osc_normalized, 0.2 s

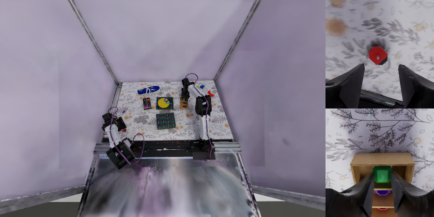R 488 -198 34, 32 -3 -95, -10 -100 0, 26. L 157 386 63, 41 8 -91, 46 -88 13, 49. Camera -169 10 958, 50 2 -86, 0 -100 -2

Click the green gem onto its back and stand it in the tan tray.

[0.002, 0.000, 0.006, 0.000, 0.000, 0.000, 0.10, 0.000, 0.000, 0.000, 0.000, 0.000, 0.000, -0.19]
